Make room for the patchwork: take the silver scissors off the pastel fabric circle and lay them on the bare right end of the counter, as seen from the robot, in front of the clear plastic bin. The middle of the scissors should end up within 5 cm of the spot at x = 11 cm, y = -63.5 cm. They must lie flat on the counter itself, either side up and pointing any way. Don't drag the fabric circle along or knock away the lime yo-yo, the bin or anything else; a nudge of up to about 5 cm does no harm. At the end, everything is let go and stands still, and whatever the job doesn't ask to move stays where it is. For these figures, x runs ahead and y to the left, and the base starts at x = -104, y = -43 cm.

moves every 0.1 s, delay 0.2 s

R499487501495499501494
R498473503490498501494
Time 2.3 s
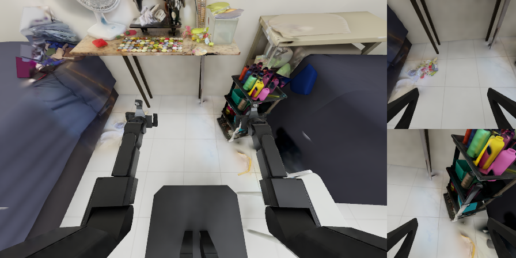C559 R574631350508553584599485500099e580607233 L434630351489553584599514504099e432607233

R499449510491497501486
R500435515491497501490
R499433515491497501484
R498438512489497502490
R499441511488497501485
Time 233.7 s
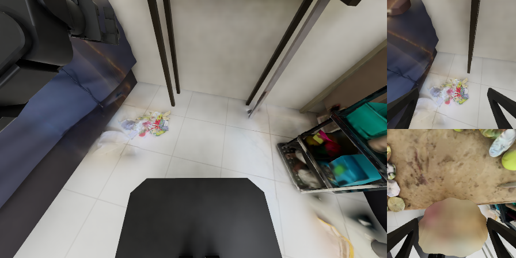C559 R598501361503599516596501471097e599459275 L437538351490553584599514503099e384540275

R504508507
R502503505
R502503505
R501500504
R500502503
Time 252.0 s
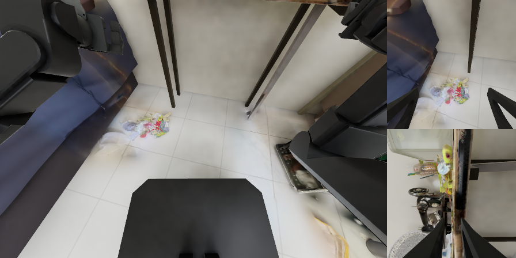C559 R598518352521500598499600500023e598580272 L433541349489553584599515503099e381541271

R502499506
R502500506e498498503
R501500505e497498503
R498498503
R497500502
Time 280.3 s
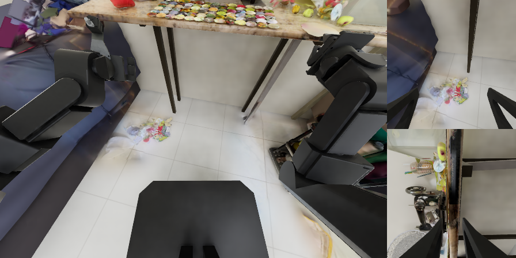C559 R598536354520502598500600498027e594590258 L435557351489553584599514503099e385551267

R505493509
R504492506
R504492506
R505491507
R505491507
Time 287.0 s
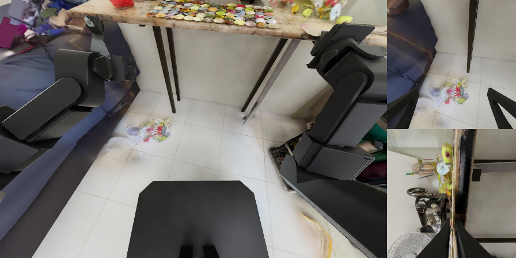C559 R599534358520500598500600500008e595587262 L435557351489553584599514503099e385551267

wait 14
R499498500500500500507
R500498500500500500507
R500498500
R500498500
R499498500
R500498501
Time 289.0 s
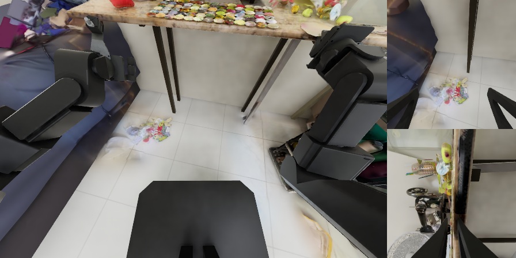C559 R599534358520500598500600500013e595588262 L435557351489553584599514503099e385551267

R500497500
R500498500
R500497500
R500498500
R500498500
hold
hold
hold
hold
R500499500500500500493
R500499500500500500493
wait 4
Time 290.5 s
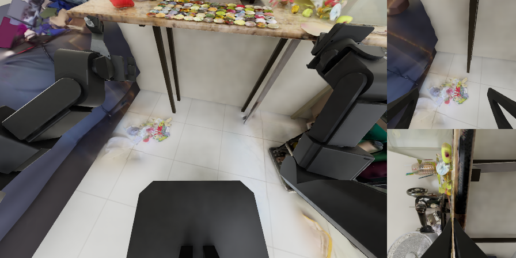C559 R599534358520500598500600500002e595587262 L435557351489553584599514503099e385551267

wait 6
R500497500
R500496500
R500493500
R500490500
R500490500
R499491500
R500493499
R499493499
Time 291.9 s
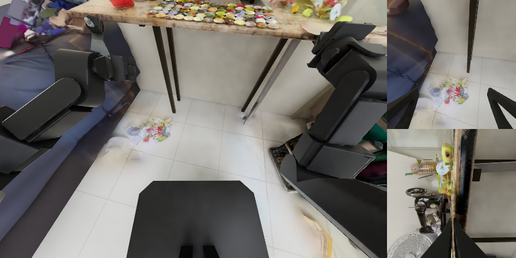C559 R599534358520501598500600499002e595587263 L435557351489553584599514503099e385551267

R499493499
R499493499
R500494500
R500497500
R500498500
hold
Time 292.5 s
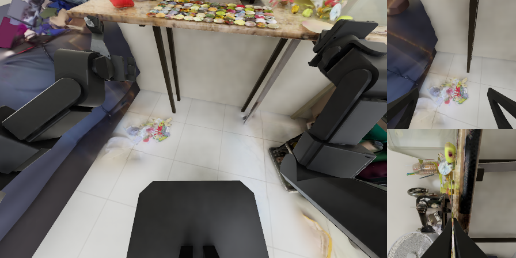C559 R599532358520500598500600500002e595586263 L435557351489553584599514503099e385551267

hold
R500494500
R500489500
R500486501499500492500
R500489502498500485500
R502492502496501481500
R500493503496500482500
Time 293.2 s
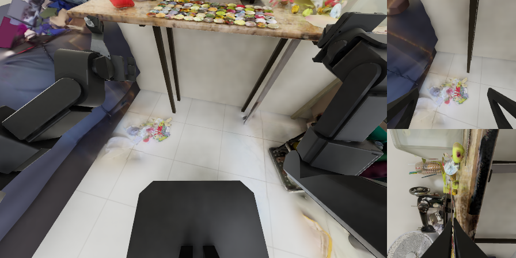C559 R599529358520500598506600499002e598583265 L435557351489553584599514503099e385551267

R499491504496500482500
R501492503496501481500
R500492504496500481500
R501493504495500482500
R502493504496501482500
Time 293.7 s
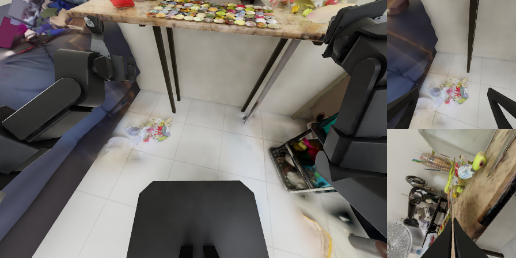C559 R599524359520500598538592493002e614572264 L435557351489553584599514503099e384551267

R502492503497501481500
R501496503495501481500
R502495504496501482500
R502493504496501482500
R503497504495501482500
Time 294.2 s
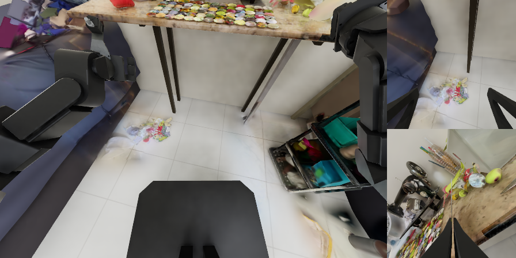C559 R599520360519500598565575488002e627557263 L435557351489553584599514503099e384551267

R504496504496501482500
R506498504496502482500
R505500504497502489500
R504501503499501496500
R503503503
